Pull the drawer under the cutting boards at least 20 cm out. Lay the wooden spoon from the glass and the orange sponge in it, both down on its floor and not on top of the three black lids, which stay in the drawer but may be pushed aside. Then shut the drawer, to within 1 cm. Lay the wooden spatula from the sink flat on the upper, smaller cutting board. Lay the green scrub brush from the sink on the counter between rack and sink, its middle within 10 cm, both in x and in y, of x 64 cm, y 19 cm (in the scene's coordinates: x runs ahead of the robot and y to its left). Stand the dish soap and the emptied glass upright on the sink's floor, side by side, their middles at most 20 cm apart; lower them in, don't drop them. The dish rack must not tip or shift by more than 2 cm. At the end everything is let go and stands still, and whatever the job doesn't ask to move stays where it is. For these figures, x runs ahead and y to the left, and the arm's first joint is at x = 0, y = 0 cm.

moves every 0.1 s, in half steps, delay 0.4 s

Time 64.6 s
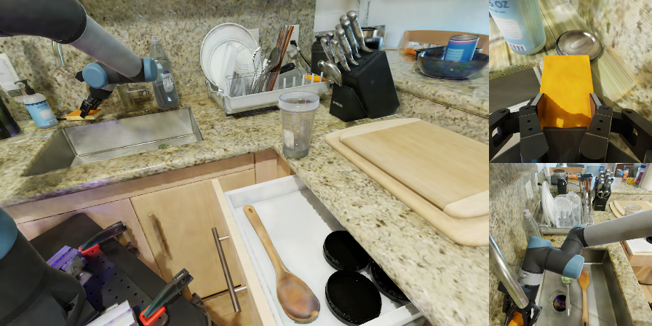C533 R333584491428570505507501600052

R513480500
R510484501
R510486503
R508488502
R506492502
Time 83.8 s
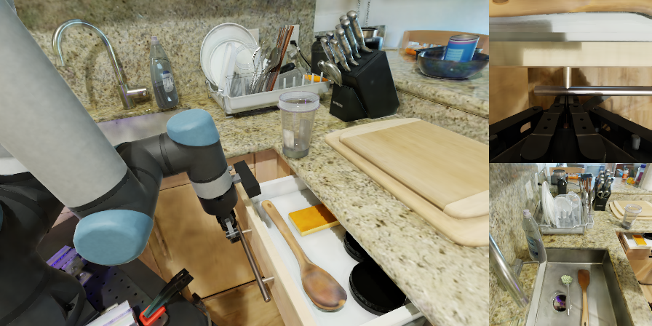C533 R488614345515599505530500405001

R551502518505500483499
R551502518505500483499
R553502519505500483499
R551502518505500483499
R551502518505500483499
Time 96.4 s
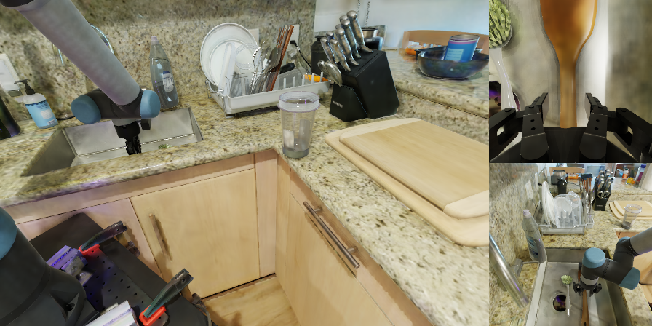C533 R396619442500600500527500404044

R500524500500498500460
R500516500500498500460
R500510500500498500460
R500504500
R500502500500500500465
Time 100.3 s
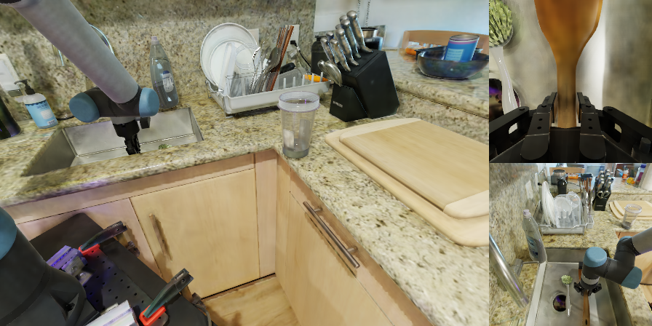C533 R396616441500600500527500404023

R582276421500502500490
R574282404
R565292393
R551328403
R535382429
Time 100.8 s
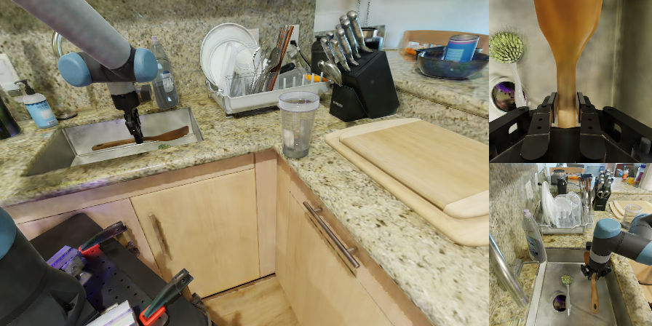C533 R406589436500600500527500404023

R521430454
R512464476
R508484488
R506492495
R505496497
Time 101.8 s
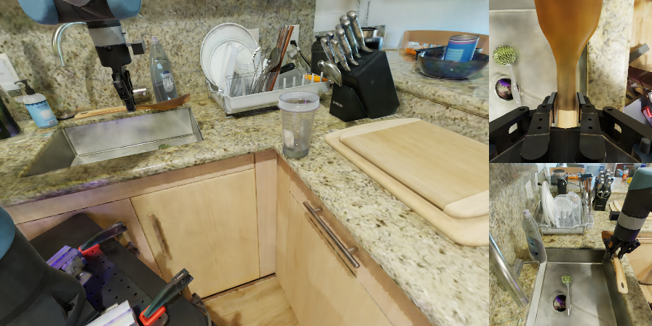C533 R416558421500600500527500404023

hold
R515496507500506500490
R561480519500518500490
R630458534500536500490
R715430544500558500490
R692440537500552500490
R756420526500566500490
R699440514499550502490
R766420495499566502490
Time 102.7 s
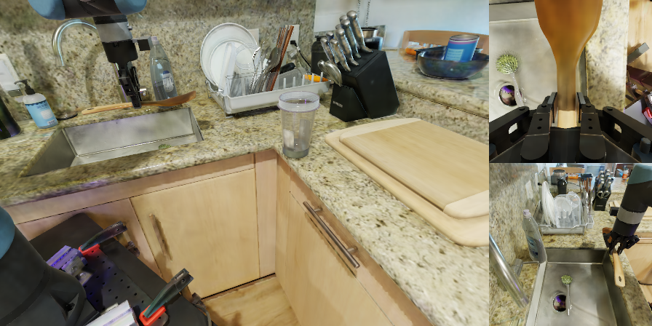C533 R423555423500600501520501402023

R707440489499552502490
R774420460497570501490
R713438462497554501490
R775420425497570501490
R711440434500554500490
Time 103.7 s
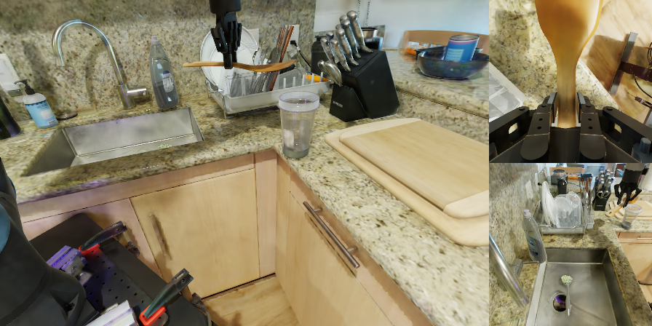C533 R493532420500600501459501409023

R675448370499552502490
R648456383499544502490
R605470412499532502490
R564484445498520499490
R534494471498510499490
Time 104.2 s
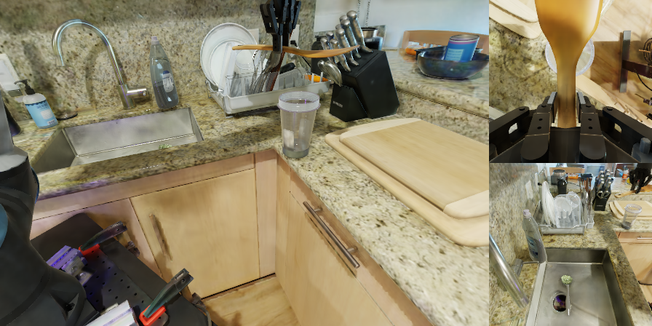C533 R524523405500600501435501424023

R517500486
R508504494
R503506497
R503506499
R501504498
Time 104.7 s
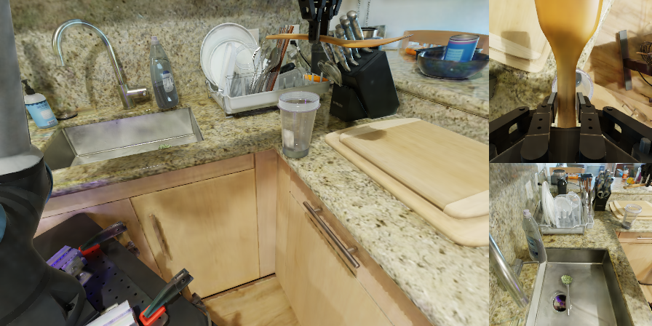C533 R539518392501600500424501435023

hold
hold
hold
hold
R528520498502506501490
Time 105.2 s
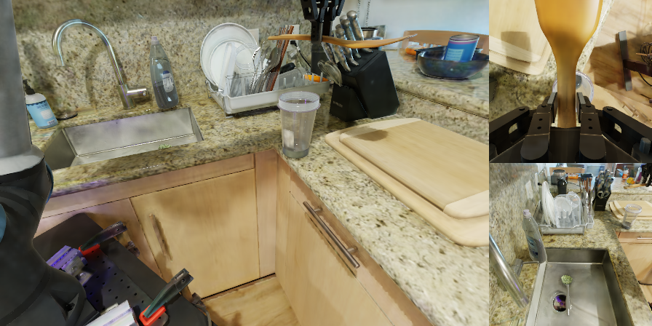C533 R540518392501600500423500436023

R598568487502518501490
R693640466502536501490
R680630468500532500490
R739692441500546500490
R683652451500534500490
R717700424500544500490
R662654438500532500490
R674680420500538500490
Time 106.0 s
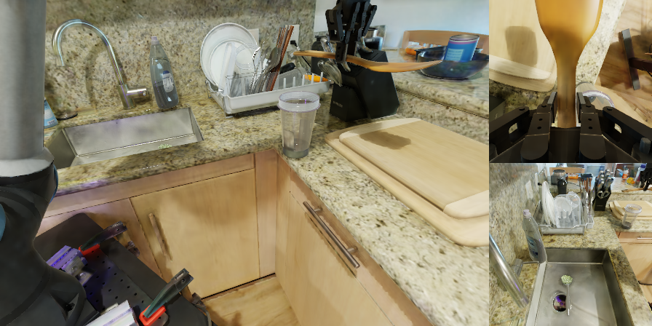C533 R556530389500600500417500444023

R645662426501532498490
R608622442501524498490
R571582461501516498490
R540544479501508498490
R520520490
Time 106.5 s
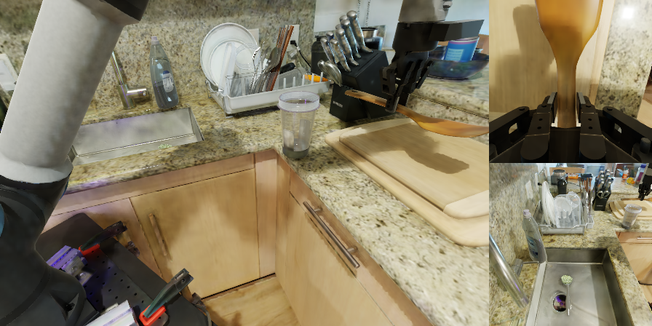C533 R585557379499600500408499462023

R512508495
R507502498
R504498499
hold
hold
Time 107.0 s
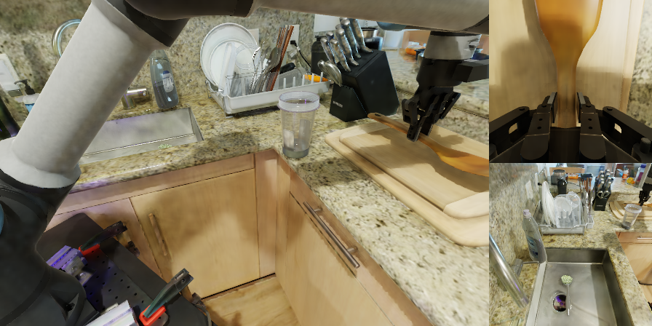C533 R595569373500600500405500470023

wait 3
R497506501
R497514501
R497524501
R497534501
R497536501
R497538501
R497536501
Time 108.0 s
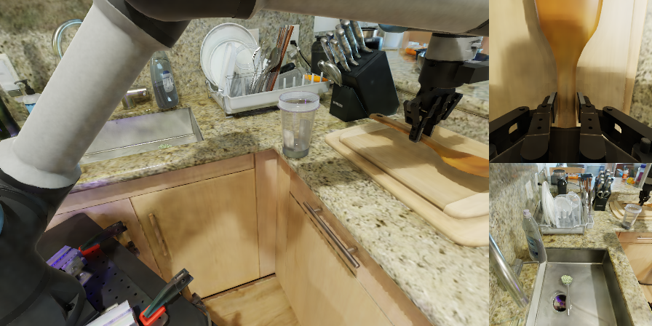C533 R596570373500600500405500470023

R497534501
R497526501499500502516
R496520501499500502516
R496514501499500502516
R496512501499500502516
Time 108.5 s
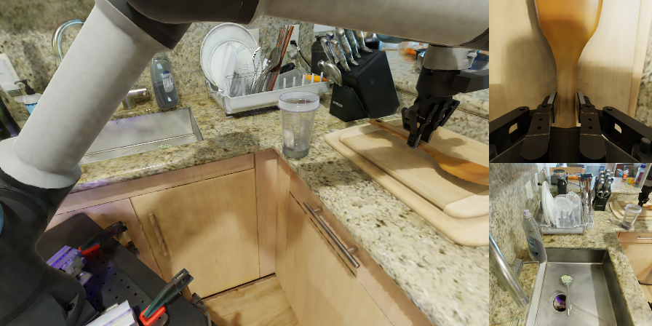C533 R596574373501600500405501470023

R496510501499500502516
R496508501
R496498501
R497486501
R497474501
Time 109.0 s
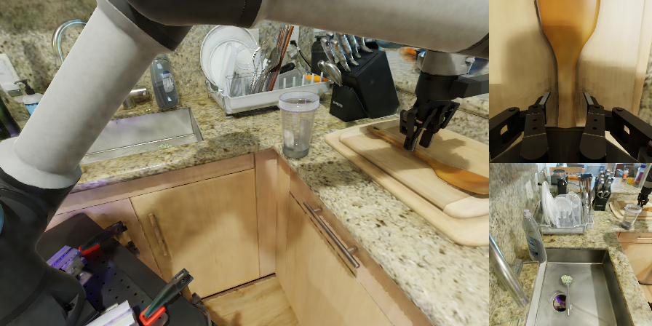C533 R596576373501600500405501470039

R499464502
R499454502500500500494
R501448503501500498494
R501442503501500498494
R501440503
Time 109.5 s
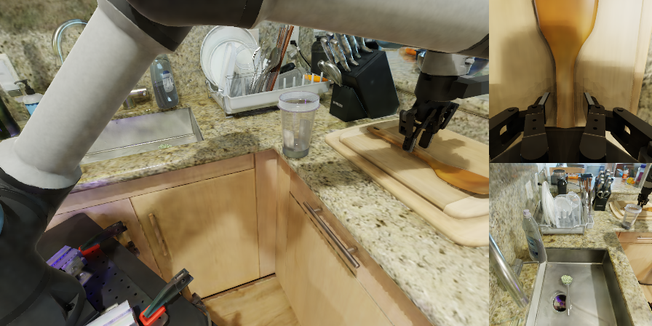C533 R596576373499600500405499470039

R501442503
R501444503
R501454503
R501464503
R501472503
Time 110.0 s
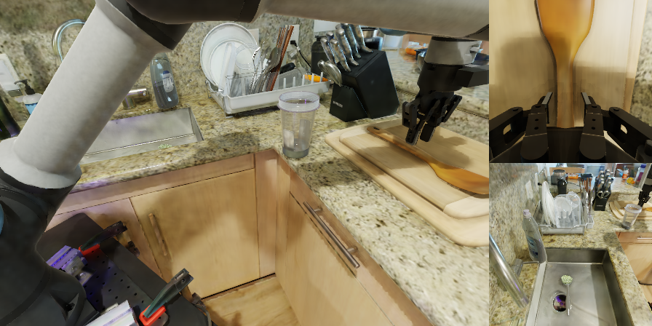C533 R596571373499600500405499470033

R501478503
R501482503
R501488503
R499492502
hold
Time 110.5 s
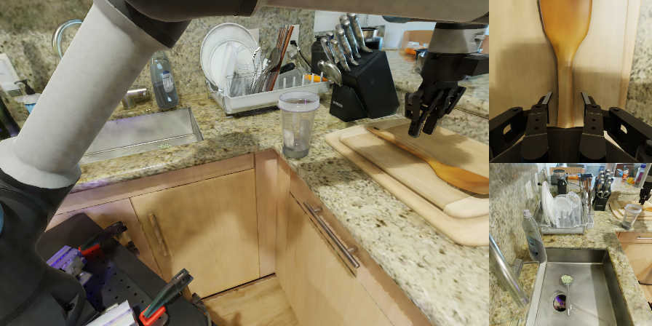C533 R596566373499600500405499470033

hold
R500504500
R500506500
R500506500
R500506500
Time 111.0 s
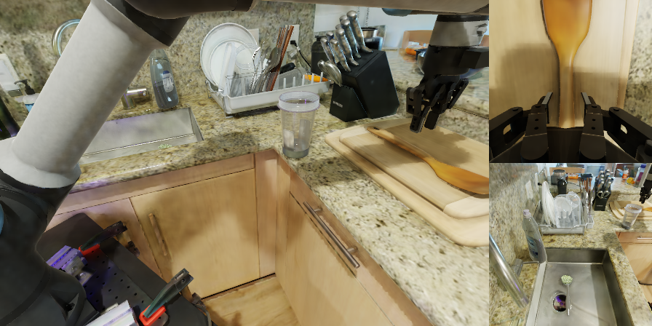C533 R596564373500600500405500470033

R500506500
R500506500
R500506500
R471490525499496502500
R397448581498484506500
R295398645496470511500
R309400633497472510500
R347418601498478508500
R297400612496472507500
R257390614495466509500
R288406595496470507500
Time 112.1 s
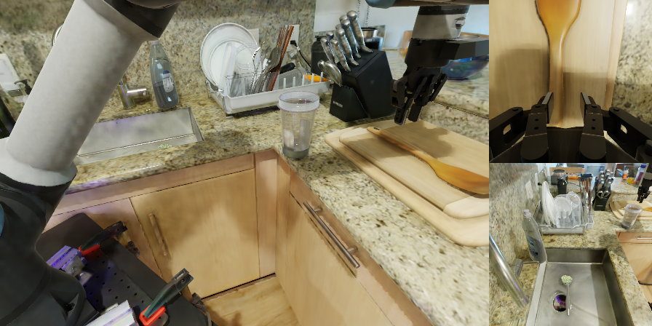C533 R586559382498600499406498465033

R306416577496474507500
R368444547496482505500
R419464525497488503500
R455478511497494501500
R478486504
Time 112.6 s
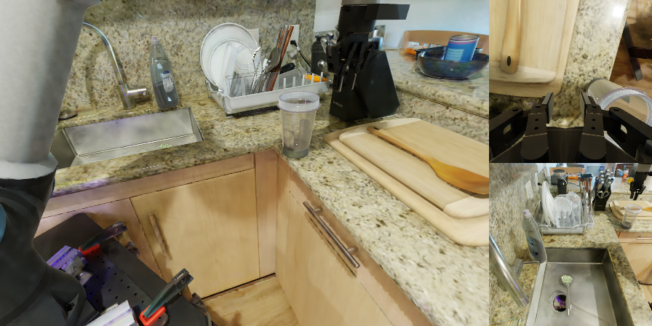C533 R552544401493600496414492450033

R489490501
R494492498
R496492499
R499494497
hold
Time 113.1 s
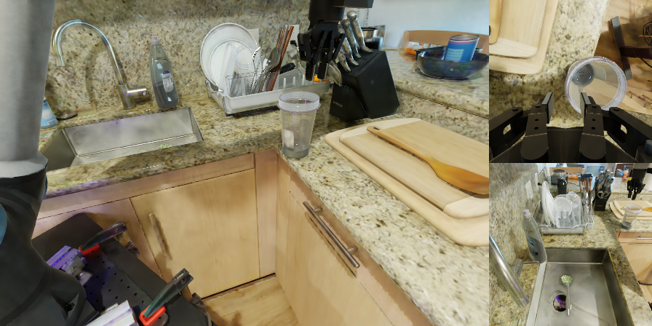C533 R542540404492600495416490447033

hold
hold
hold
hold
R501512498
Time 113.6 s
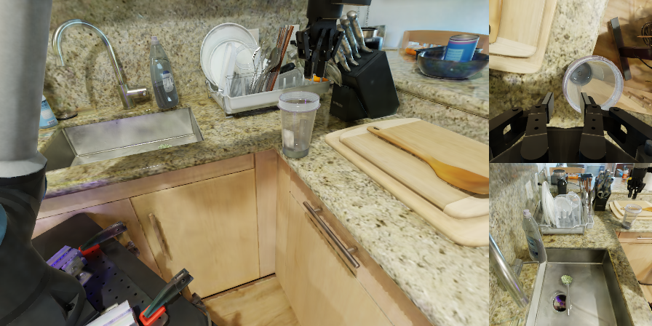C533 R542539404492600495416490446033

R501520498
R499530497
R499538496
R499542496
R499544496
R501546496
R501546496
R501546498
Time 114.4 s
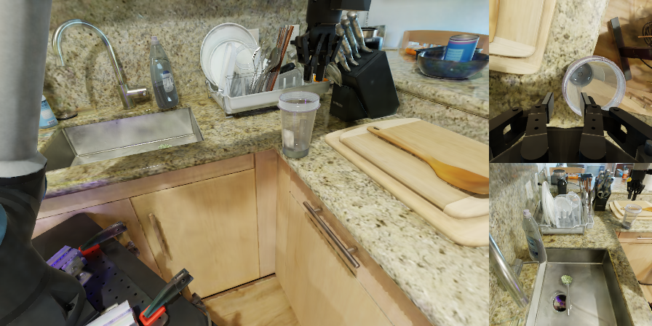C533 R541542404492600495416490446033

R501548498
R503548499
R503550499
R503546499
R503544499
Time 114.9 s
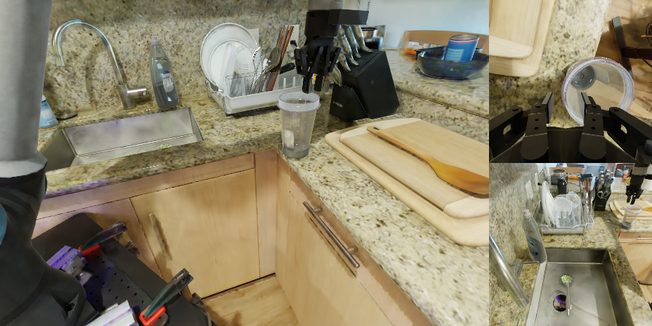C533 R541548403492600495416491446033

R503534499500500500467
R503526499500500500467
R503518499499500502467
R503514499
R503512499499500502476
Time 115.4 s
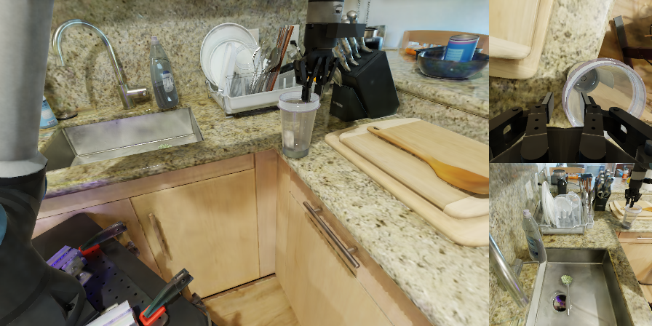C533 R541554403493600495416491446033

R503510499500500500491
R501508498499500502493
R501508498499500502493
R499502497499500502493
R499494497
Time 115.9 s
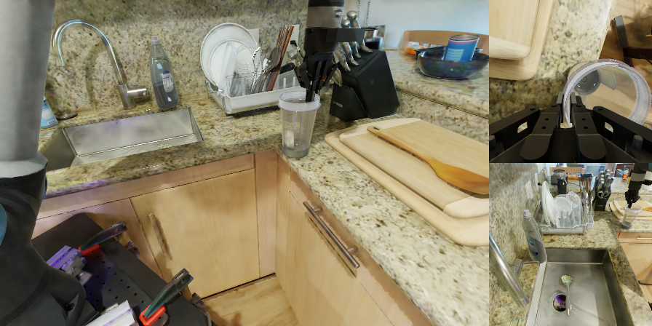C533 R541556403493600495416491446007

R499484497
R501476498
R502466501
R502460501
R502458501
R502456501
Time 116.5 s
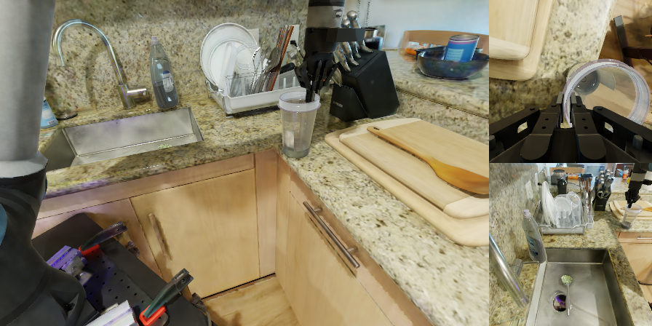C533 R541555403492600495416491446007

R502458501
R502460501
R502468501
R500474500
R500480500
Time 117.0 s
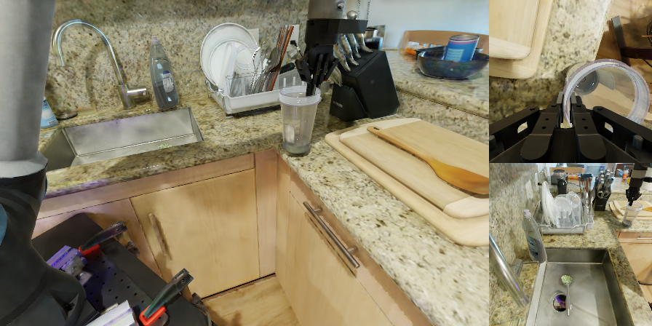C533 R541551403491599494416490446007

R500484500
R500486500
R502486501
R502488501
R502490501
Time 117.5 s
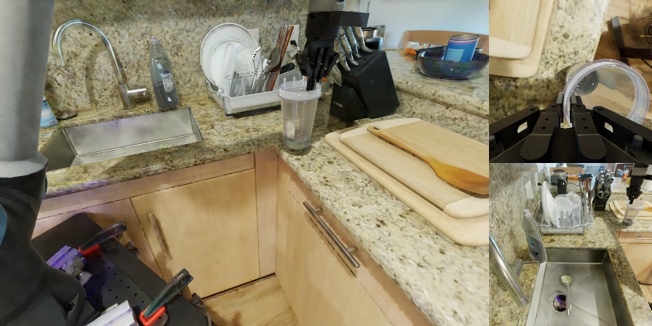C533 R541549403491599494416490446007

R500494500
hold
hold
hold
hold
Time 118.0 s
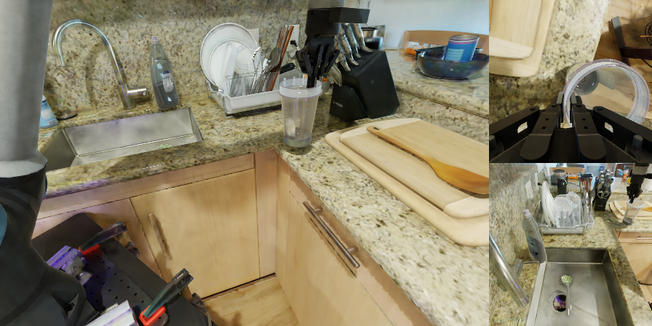C533 R541547403492600495416490446007

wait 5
R478498516500496500493
R415484557500488500493
R323466608500478500493
R218446650500466500493
R250452629500470500493
R307464593500476500493
R260460590500472500493
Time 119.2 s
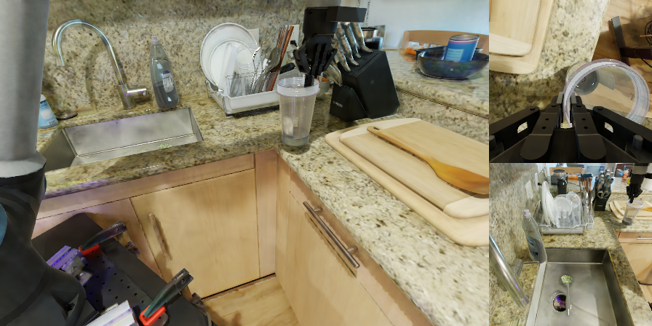C533 R538546405492600495417490445007

R198454586500464500493
R237460570500470500493
R298470548500476500493
R278470533500474500493
R269470522500474500493
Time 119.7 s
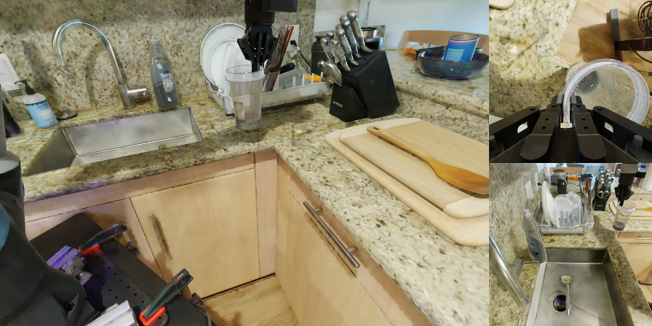C533 R504540423493600494426490433007

R284474514500476500493
R334480507500482500493
R394488502500488500493
R441492500500494500493
R468496501
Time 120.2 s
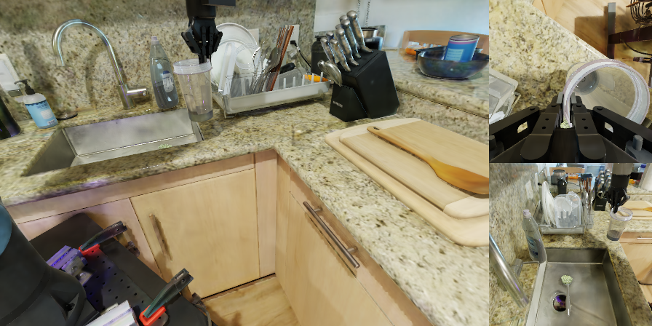C533 R468535431494600493437491423007

R484496499
R490498499
R494498500
hold
hold
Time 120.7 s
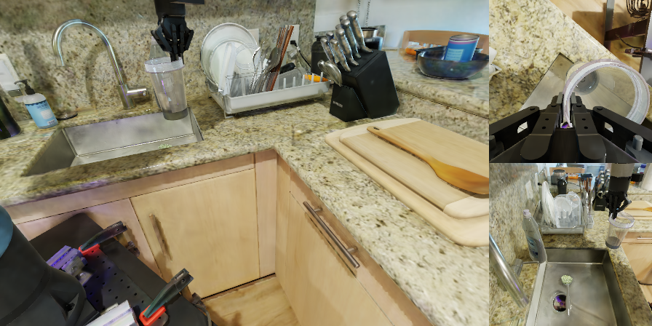C533 R452533432495600492442491419007

hold
hold
hold
R500522515500490500493
R488582551500468500493
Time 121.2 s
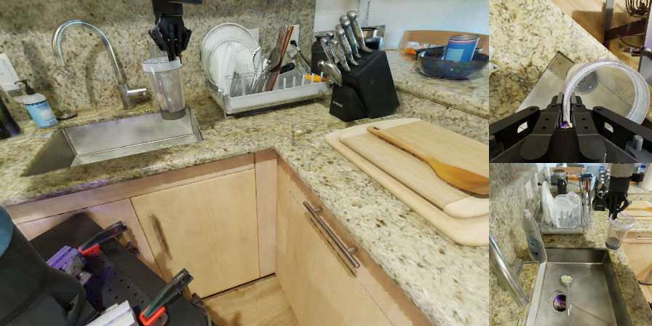C533 R451533432495600492442490419007

R466666596500440500493
R438750629500410500493
R442720610500422500493
R420754607500412500493
R437690573500436500493
R427702565500432500493
R433674548498442499493
R450630532498458499493
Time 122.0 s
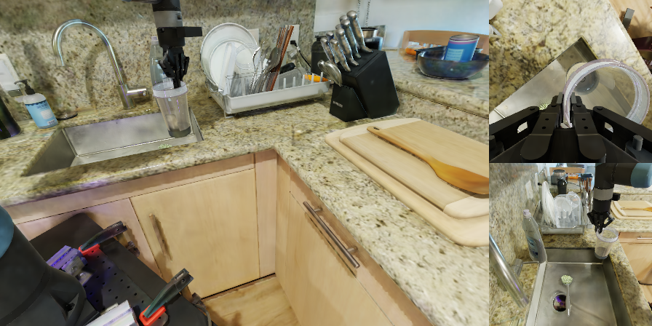C533 R445556445497600492468491406007

R467588519498472499493
R481552509498484499493
R491530503498492499493
R496518501
R498512499
